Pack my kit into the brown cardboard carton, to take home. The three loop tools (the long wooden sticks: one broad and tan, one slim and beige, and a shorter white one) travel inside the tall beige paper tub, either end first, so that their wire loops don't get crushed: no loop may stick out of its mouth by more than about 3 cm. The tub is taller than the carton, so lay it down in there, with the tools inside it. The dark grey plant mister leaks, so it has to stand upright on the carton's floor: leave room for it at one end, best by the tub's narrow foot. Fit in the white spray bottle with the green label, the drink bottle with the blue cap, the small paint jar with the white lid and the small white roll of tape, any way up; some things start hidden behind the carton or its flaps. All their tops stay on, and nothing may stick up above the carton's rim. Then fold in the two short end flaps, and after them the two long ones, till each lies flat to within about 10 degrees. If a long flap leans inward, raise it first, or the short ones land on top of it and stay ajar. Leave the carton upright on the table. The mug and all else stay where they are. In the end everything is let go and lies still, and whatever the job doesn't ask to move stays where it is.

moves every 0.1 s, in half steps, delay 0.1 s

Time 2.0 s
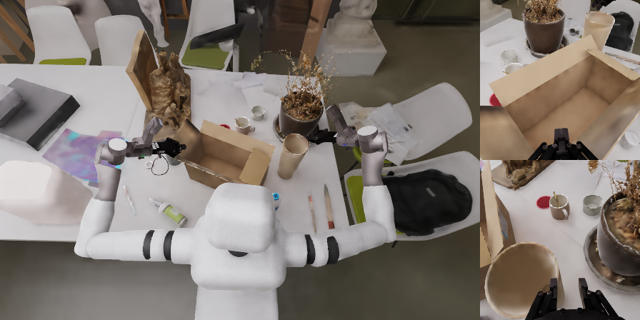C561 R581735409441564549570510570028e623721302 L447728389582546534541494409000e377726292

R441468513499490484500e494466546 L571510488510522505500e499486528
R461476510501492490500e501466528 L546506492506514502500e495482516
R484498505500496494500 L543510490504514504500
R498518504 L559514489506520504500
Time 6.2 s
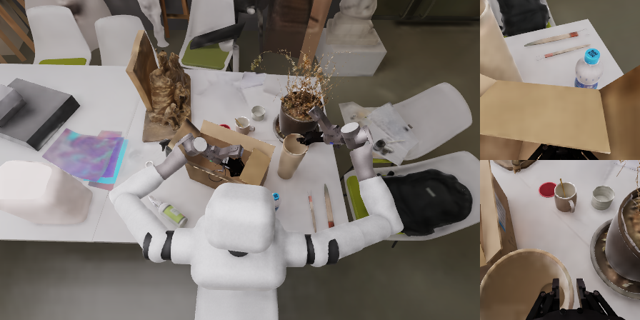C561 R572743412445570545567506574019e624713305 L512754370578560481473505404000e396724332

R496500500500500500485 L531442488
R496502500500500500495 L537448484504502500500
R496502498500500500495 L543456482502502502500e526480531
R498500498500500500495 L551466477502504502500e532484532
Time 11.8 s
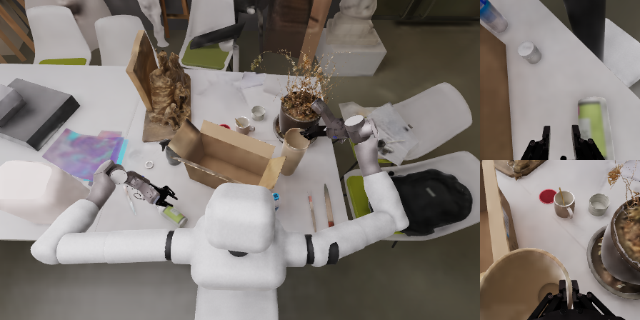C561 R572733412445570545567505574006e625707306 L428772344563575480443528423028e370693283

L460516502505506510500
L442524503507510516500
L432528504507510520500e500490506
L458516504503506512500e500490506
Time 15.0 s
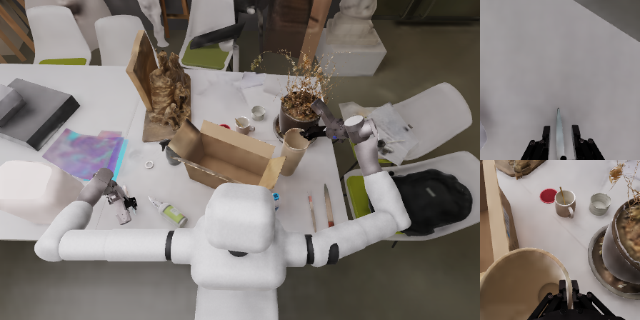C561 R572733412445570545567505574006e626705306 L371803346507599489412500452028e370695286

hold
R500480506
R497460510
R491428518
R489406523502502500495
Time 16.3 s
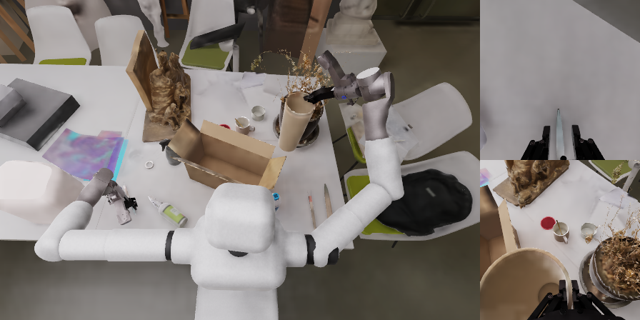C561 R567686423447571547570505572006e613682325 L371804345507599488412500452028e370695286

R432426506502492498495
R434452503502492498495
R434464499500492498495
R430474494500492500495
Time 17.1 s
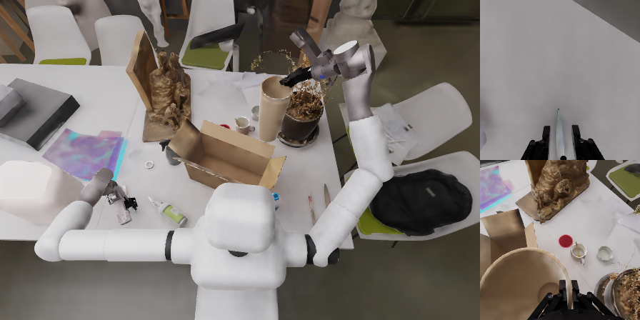C561 R540668423442570541561505579006e599666332 L371804345507599488412500452028e370695286

R442500493500492500495
R421502488498488500495
R450504491498492498495e482484503
R452508492500492500495e486484501
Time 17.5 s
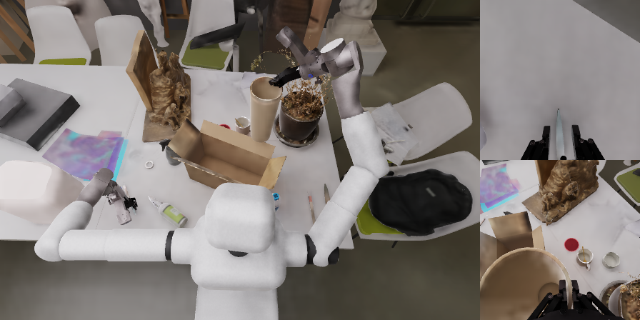C561 R529668421440570538557504582006e595664334 L371804345507599488412500452028e370695286

R446510491502492498495
R425516482498486498495
R451512487498490498495
R454516490500492500495
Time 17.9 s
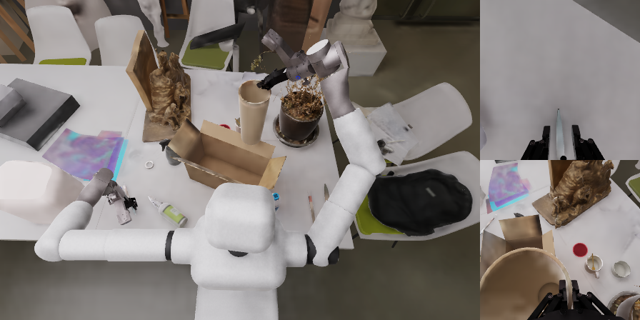C561 R519669419438571534551504586006e591663335 L371804345507599488412500452028e370695286

R443522487500490500495
R427532480498484500495e478494509
R429534480498484500495e478492507
R439536485500488496495
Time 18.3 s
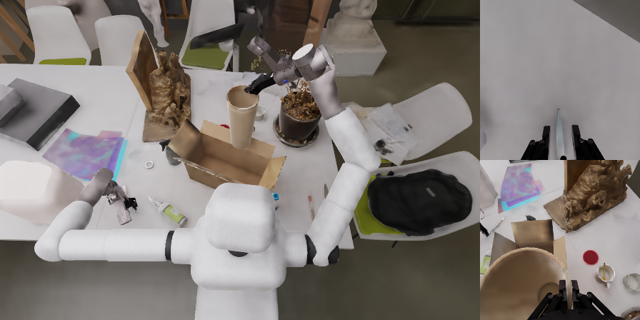C561 R507673417434570529544505590006e588663337 L371804345507599488412500452028e370695286

R433536481500486498495
R457526486498490498495
R459528488498492500495
R449534487500492500495
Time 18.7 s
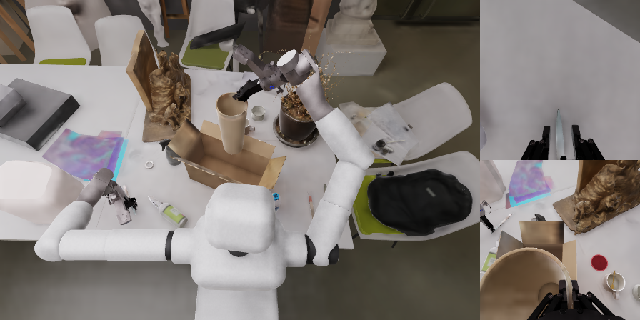C561 R497679414433570525538504592006e585664339 L371804345507599488412500452028e370695286

R437546481498488500495e479508513
R439550483498488500495e479508513
R448556489500492496495
R449554487498494498495
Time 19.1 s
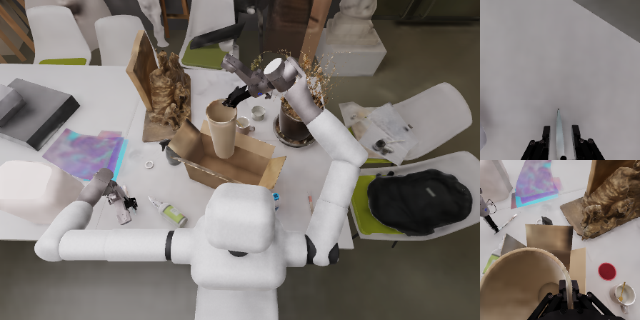C561 R486687412432570521532503595006e582667342 L371804345507599488412500452028e370695286

R451556487
R452560490
R456560490
R462562490
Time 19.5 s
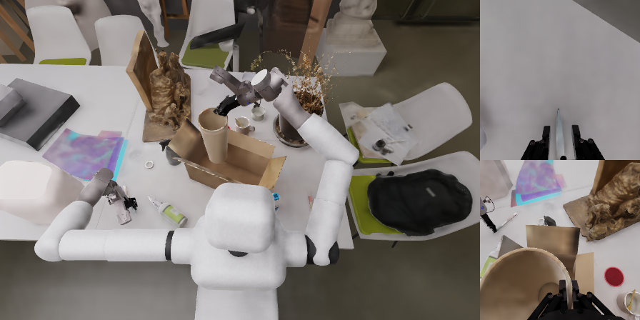C561 R477698411432571520531503595006e579672345 L371804345507599488412500452028e370695286

R464566494e491528512
R470562496498500500495
R474566497498504498495
R472570499
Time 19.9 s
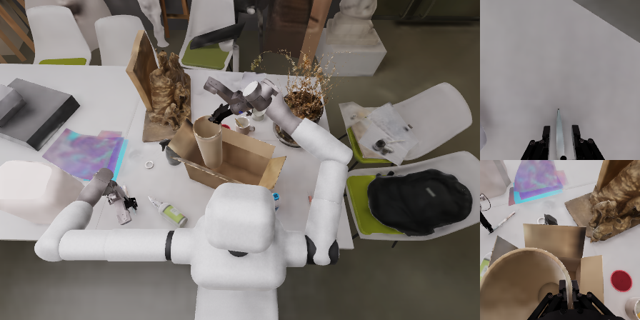C561 R471709412432571521532503595006e577678348 L371804345507599488412500452028e370695286

R472564495498502500495
R474564497498504500495
R472568497498504502495
R474564495
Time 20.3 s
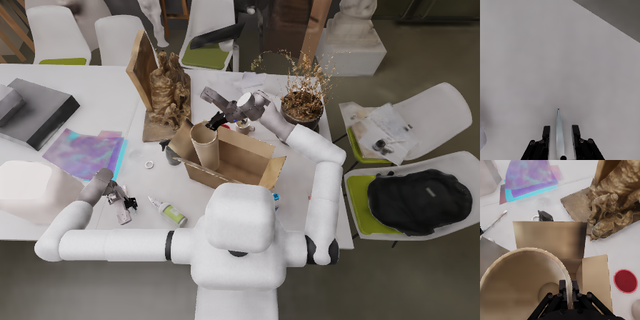C561 R467722413433571524536503593006e575685350 L371804345507599488412500452028e370695286

R478558493498500500495
R480552495
R484546493
R488538493
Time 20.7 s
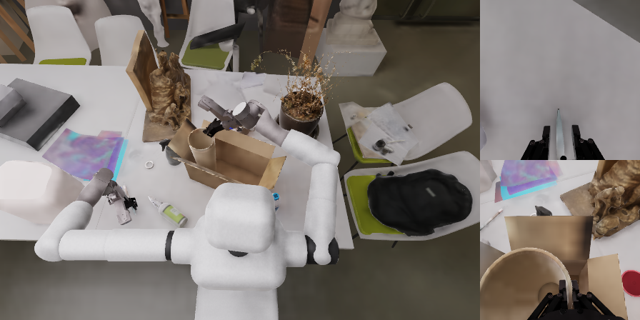C561 R463732413433570524537504593006e573691351 L371804345507599488412500452028e370695286

R492532496500500500495
R492528494
R492520494
R494516496
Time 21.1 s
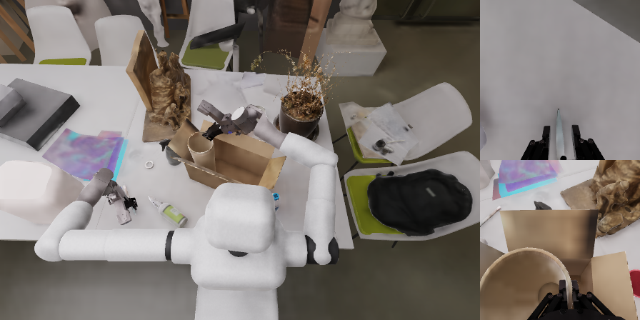C561 R462738413433570524538504593006e573694351 L371804345507599488412500452028e370695286

R494516496
R494518496
R494516496
R494516496
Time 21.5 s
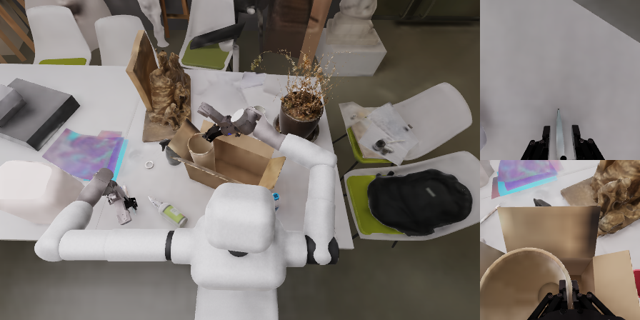C561 R462740413433570524538504593006e573695351 L371804345507599488412500452028e370695286

R494512496
R494508496
R496504496
R496502498
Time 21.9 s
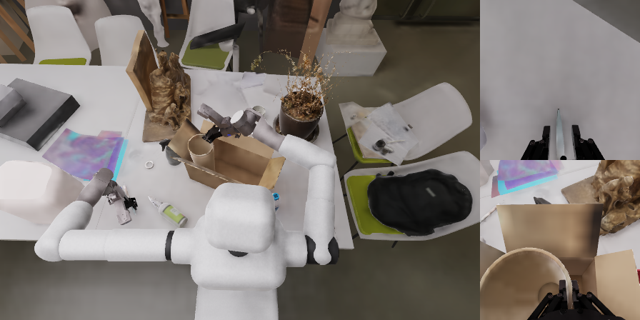C561 R461742412433570524538504593006e572696351 L371804345507599488412500452028e370695286

R496502498
R496502498
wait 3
R500502498498500500517 L502506500500498500500
R500502498498500500517 L502514500500496500500
R500502500500500500513 L502520498
R502500500 L500522496
L498516498498498500495
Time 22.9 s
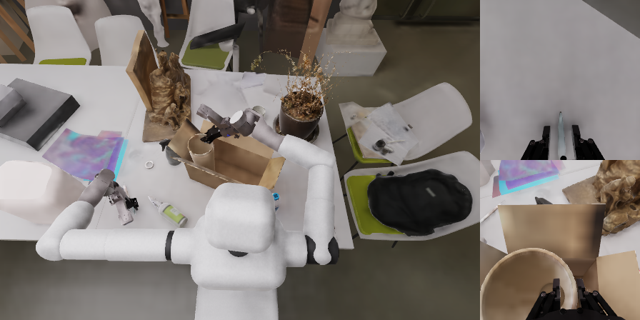C561 R461742412433570524537504593021e572696351 L372806346507599489413501451028e370696287

L498510498498498502495
R502480502 L498506500500500502488
R502460500 L500504498500500500490
R518440499500502498500 L502506498500500498488
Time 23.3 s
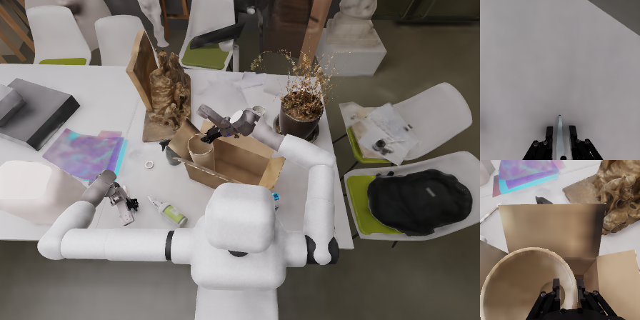C561 R461740412433571523537505593021e572695351 L371808346506599488413500450018e370698287

R536438498500504498500 L500506500500500500492
R528458501 L498504498
R540486502500504498500 L500502498500500500493
R560502497496504496500 L498502498500500500493
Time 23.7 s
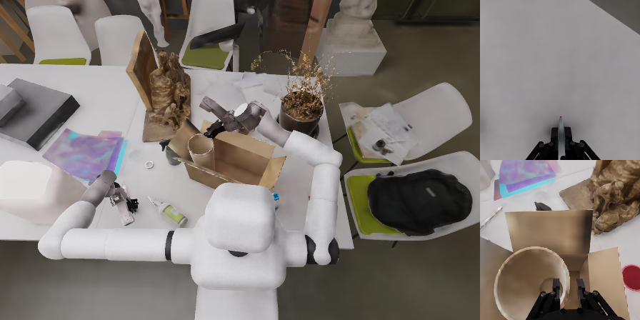C561 R467732411435572524539505592021e577691350 L371809346507599488413500450008e370698287

R576500502498506496500 L498502498500500500494
R550500501500504496500 L500502498500500500494
R548502500498504496500 L500502498500500500494
R560502497498506496500
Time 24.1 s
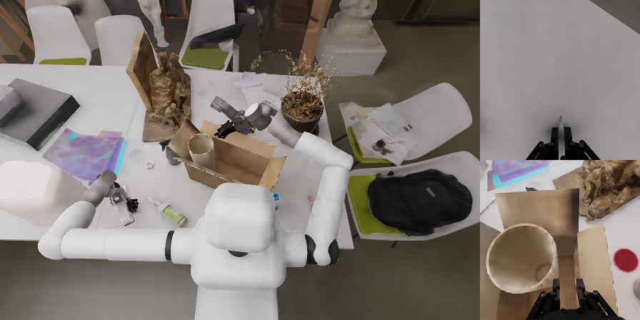C561 R478733411438574525542505591021e585690347 L371809346507599489413500451007e370698287

R576502502498508496500
R548500498e531480484
R548500500498504496505e529478481
R564502499498506494505
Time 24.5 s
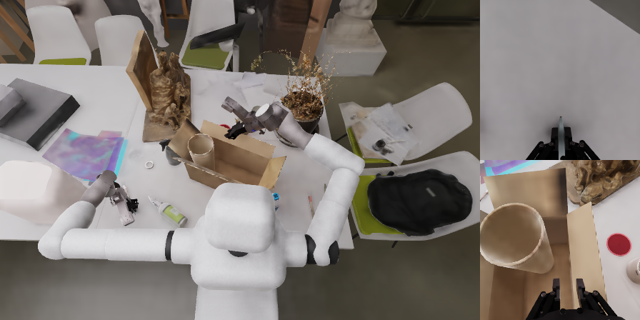C561 R490734411440576526546506589022e592689344 L371809346507599489413500451007e370698287

R576502502498508494500
R548500500
R548500500500504498500 L498494498
R562502497498504496500 L498486498
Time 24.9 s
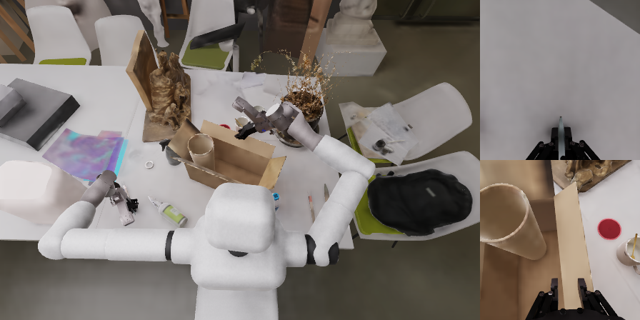C561 R502734411444578527549506587025e599687339 L372809346507599489413500451007e370698287

R576504500498506494500e538480468 L498480498
R548500500e523478479 L496484502
R548498500498504498500 L496478504
R562500497496506496500 L498468504
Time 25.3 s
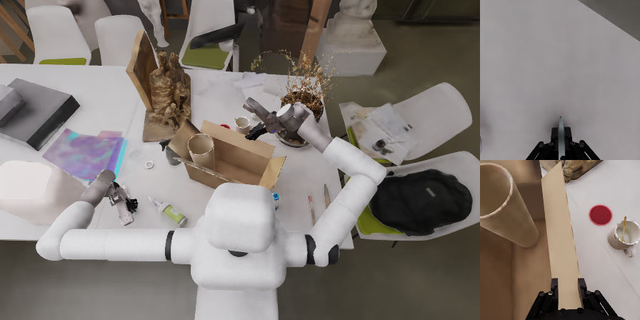C561 R514735410447580527552506585025e605685334 L372806345507599488413500451007e370696286

R578502502498508494500 L496462506
R548500500 L496474504
R548502500498504498506 L496480504
R560502497498506496505 L498480502
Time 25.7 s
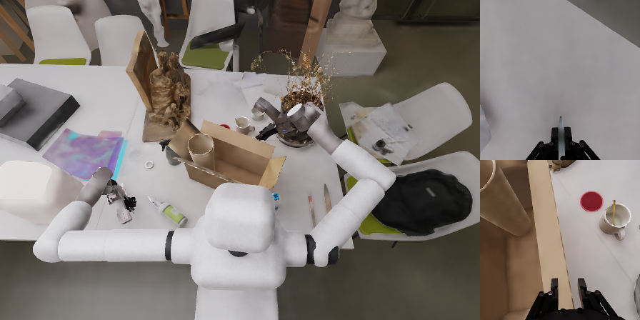C561 R525736410450582527555506583027e610684330 L372801345507599488413500451007e370694285

R576502502498508494500 L496476504
R548500498e515482479 L496484504
R548504500498506498500 L496492504
R564506499498508496500 L498496502
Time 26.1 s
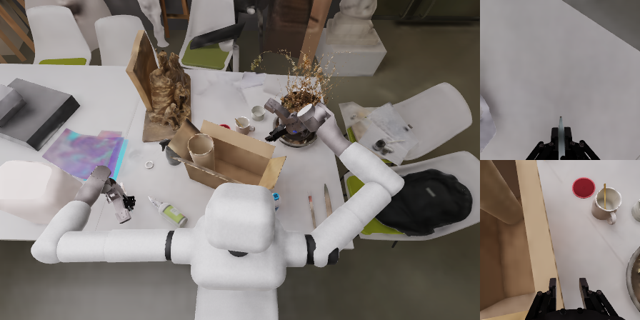C561 R537737409453584527558506581030e613682325 L372798345507599488413500451007e370693284

R576508498498510494500 L498496502
R548504498498506496500 L496496502
R538518494496508498500 L496496502
R549534490494514496500 L498496502
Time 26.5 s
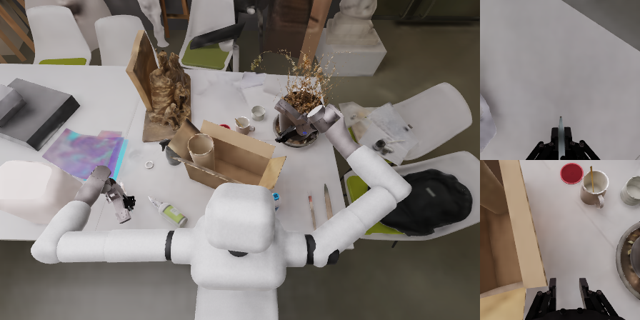C561 R548739409457586528563506578030e617682321 L372798345507599488413500451007e370693284

R559546485490516495500
R535528488494510498500
R523538487494512498500
R519554481490516497500e506508492
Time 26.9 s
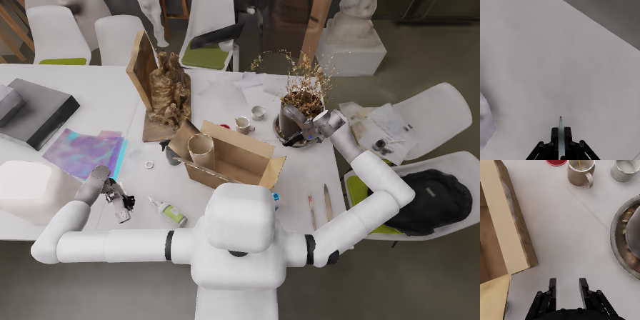C561 R557746407463588528570507571030e619684317 L372798345507599488413500450007e370693284

R525568475488520497500e506510492
R519542485492512496500
R513542481492512498500
R515556477490518497500
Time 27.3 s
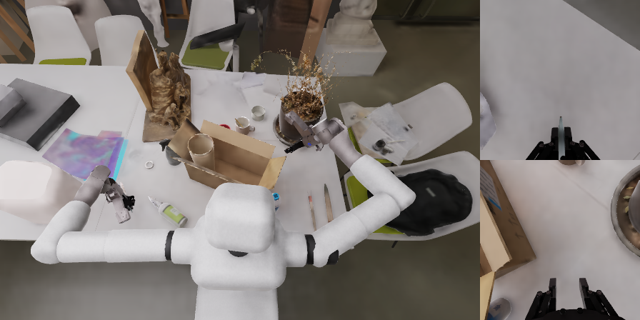C561 R562757404468591527578510562030e621687316 L371798345507599488413500450007e370693284

R520570467486520495500
R511542479492512498500
R513536473490510497500
R526544465488516493500e504496492
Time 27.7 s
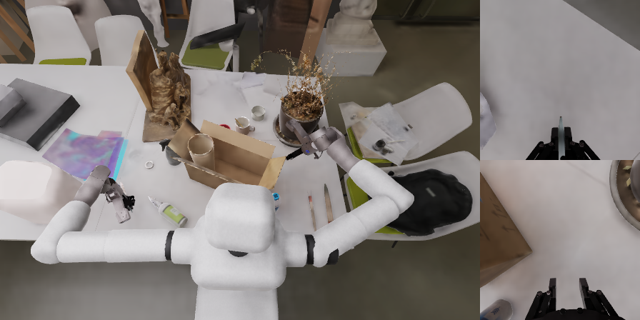C561 R565767399473593524585512551030e622690315 L371798345507599488413500450007e370693284

R530556458486518493500e504496492
R519532475492510496500
R523524473492510496500
R532530462488516493500
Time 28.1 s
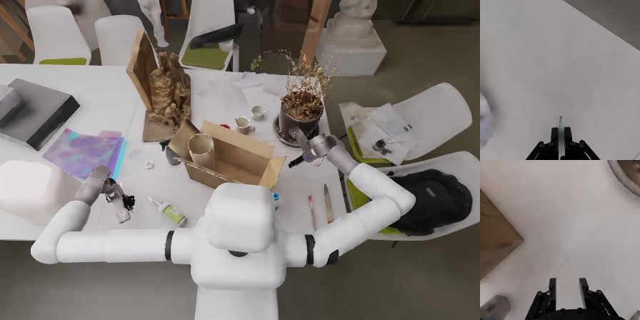C561 R570776392479596519590512541030e622690314 L371798345507599488413500450007e370693284

R541540452484518491500
R524526467490510493500
R524524467490510493500e502488494
R534528456486514493500e502486492
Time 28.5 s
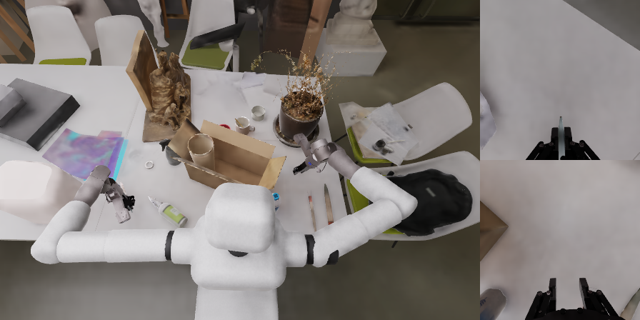C561 R576782385485598512595510530030e624691311 L371798345507599488413500450007e370693284

R545532452486516491500
R528518471492510494500
R526520469490510493500
R534526458488514493500
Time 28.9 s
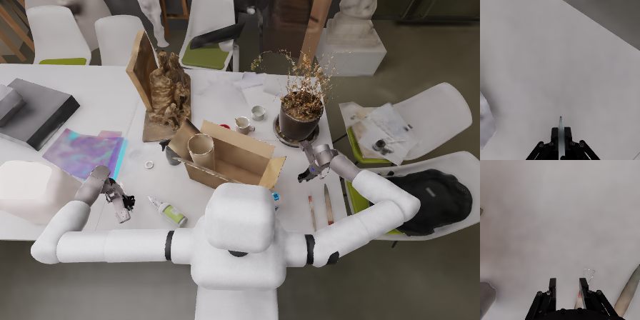C561 R583787377492600505598507520030e624689310 L371798345507599488413500450007e370693284

R541532450484516491500
R526520467490510495500
R521522475494508496500
R526530471492510496500
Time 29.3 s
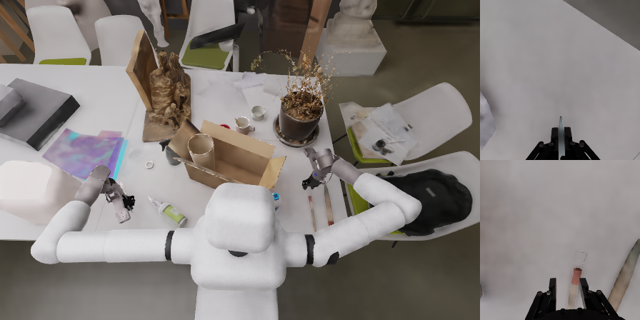C561 R589792369496600497599504511030e625690308 L371798345507599488413500450007e370693284

R524532469490510495500
R521524477492508496500
R515518481494506496500e504518494
R509518490e502520496
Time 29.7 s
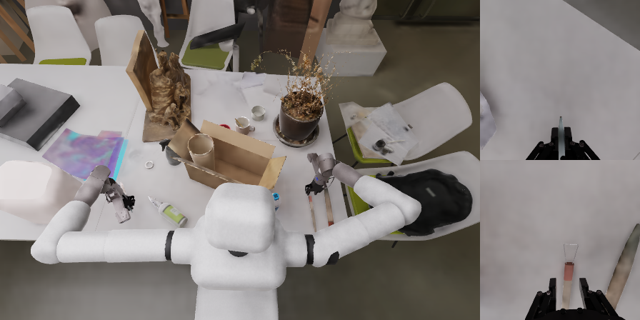C561 R594798364499600492600501505030e625691308 L371798345507599488413500450007e370693284

R502520494 Le500492506
R502518496 Le500492506
R502514498 L498504494
R500512500
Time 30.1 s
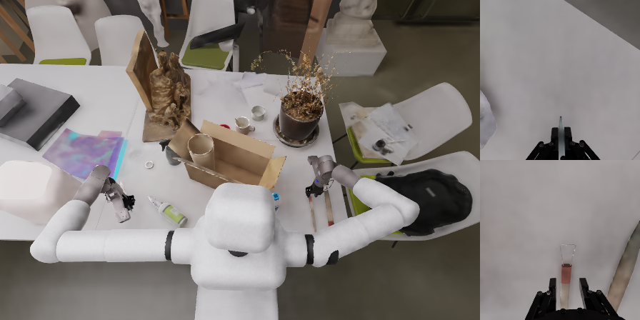C561 R595801362500600491600501504030e625694308 L371798345507599488413500450007e370692284

R500510502
R500510500
R500510500
R500506500
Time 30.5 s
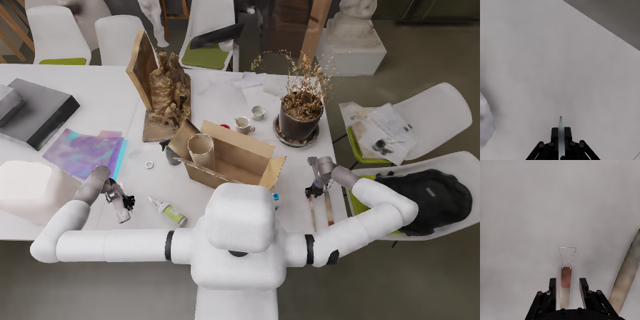C561 R595803362500600491600501504030e625695308 L371798345507599488413500450007e370692284

hold
hold
hold
L509488514502496496494
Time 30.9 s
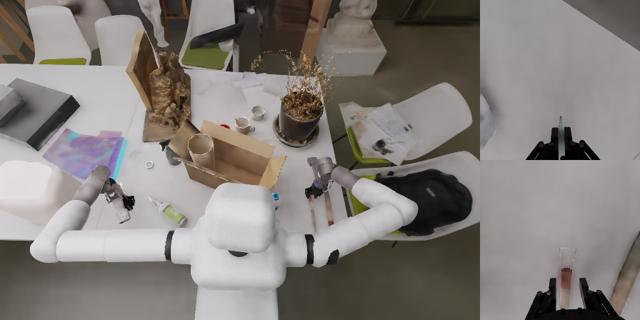C561 R595804362500600491600501504030e625695308 L371798345507599488413500450007e370692284

L519476529506492492494
L531458556513490487494
L542444572517486481494
L548434583521484479494
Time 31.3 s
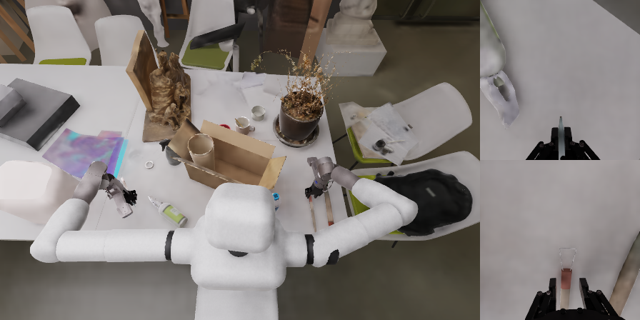C561 R595804362500600491600501504030e625695309 L377792353515599495417510445007e370692284

L550434583519484479494
L552430577517482477494
L554428575517482477494
L555424567513480477494
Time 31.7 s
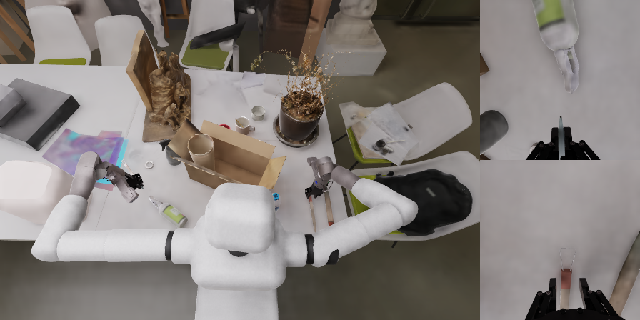C561 R595804362500600491600501504030e625695309 L388778368531594510429531437007e370693285

L561420561509480476494
L563418553507480476494
L568416550505480474494
L568414540501480474494
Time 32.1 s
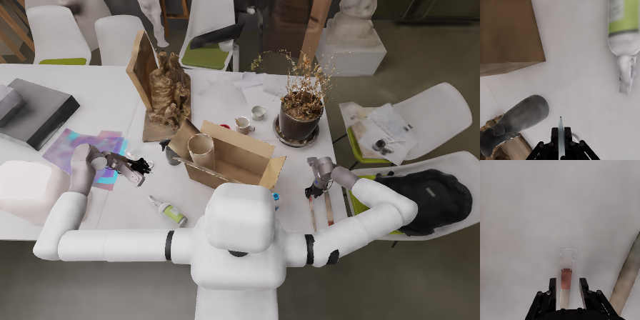C561 R595804362500600491600501504030e625695309 L400761380545587522447546429007e370694285

L570410534501480474494
L569410528497480476494
L569410522495480474494
L573406522495480472494
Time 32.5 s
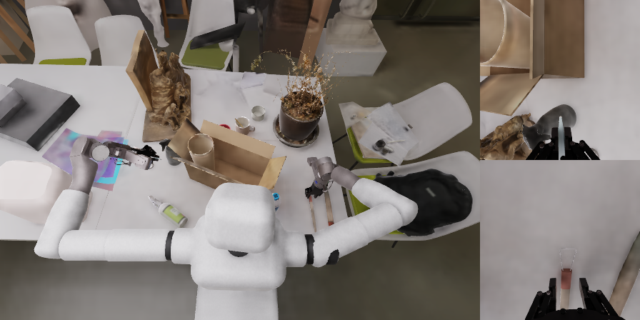C561 R595804362500600491600501504030e625695309 L414743387557577529470552420007e370694286

L571408518495480474494
L573406518495480474494
L573408518495480474494
L577408518495482472494
